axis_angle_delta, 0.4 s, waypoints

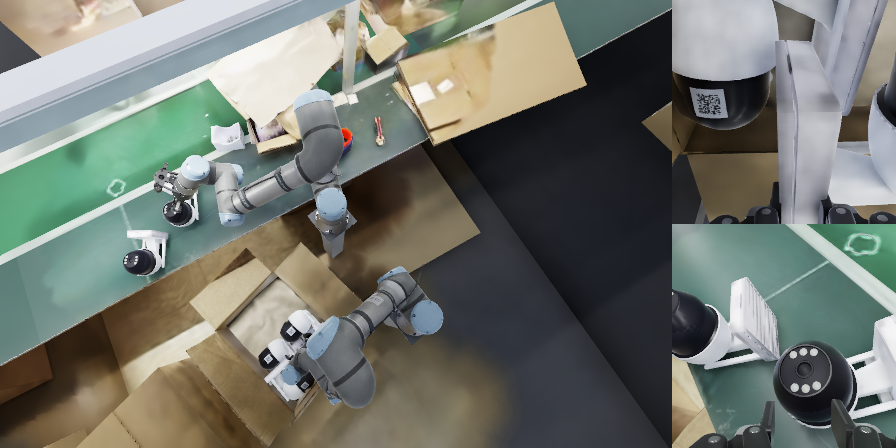R 471 -643 249, 52 -28 -81, -66 -73 -17, 43. L 378 97 -191, -48 -12 -87, 17 -98 4, 25. Camera 242 56 1419, -16 -21 -96, -78 62 0

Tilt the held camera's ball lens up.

right position: 0.0 0.0 0.0; rotation: -0.75 -0.45 -0.48 0.3; gripper: 4.2
left position: 0.7 0.1 2.0; rotation: 0.34 -0.14 -0.93 0.3; gripper: 0.0
